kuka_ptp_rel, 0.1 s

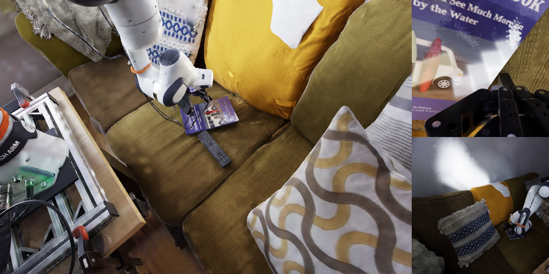R joints 5 78 -1 -103 -7 202 14, 564 55 157, 33 5 -94, 3 100 6, 0. Camera 253 -470 893, 21 44 -87, 77 -63 -13

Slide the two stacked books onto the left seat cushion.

PTP_REL {A1 -0.03, A2 -0.01, A3 0.06, A4 0.09, A5 0.08, A6 -0.23, A7 -0.18}
